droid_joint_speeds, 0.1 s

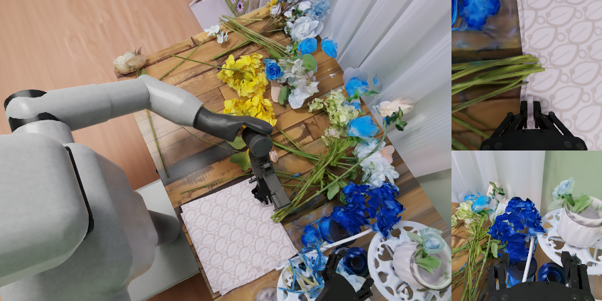R joints -7 20 29 -125 12 49 38, 466 -325 273, 92 25 -29, 27 -96 3, 72. L joints -46 14 64 -74 -4 35 -57, 406 -102 22, -4 -58 -82, -100 7 0, 9. Camera 240 -126 964, 12 24 -96, 90 -44 0

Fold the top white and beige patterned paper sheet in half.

[0.00, 0.00, 0.00, 0.00, 0.00, 0.00, 0.00, 0.00, 0.07, 0.14, 0.00, -0.35, 0.00, 0.19, 0.02, 1.00]
